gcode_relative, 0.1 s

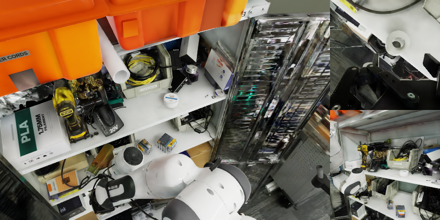R 641 250 70, 32 29 -90, 67 -74 0, 75. Camera 95 214 1150, 58 -24 -78, -37 -93 1

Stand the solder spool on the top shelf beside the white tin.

G91 G1 X5.8 Y4.8 Z-8.4 A0.0 B0.0 C0.0 S75.8
